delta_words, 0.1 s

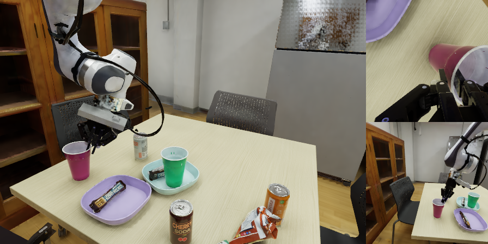R -308 367 667, -40 92 -5, -91 -40 -13, 15. Camera 481, 1 36 93, 100 -2 0

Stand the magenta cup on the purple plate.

R down 1 away 6 tipaway 0 close 1
